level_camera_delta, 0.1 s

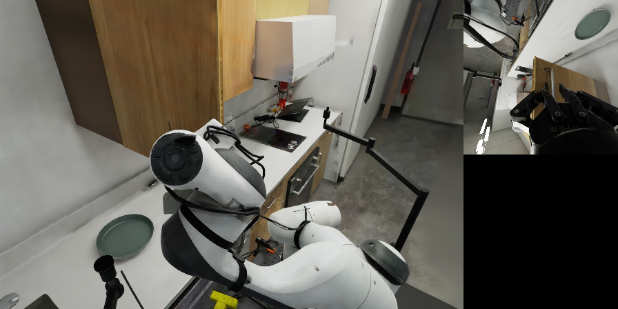R -76 364 565, -2 56 83, -100 -1 -1, 33. Camera 1145, 0 51 86, 100 0 0

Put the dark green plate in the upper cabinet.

R520481461493493498499
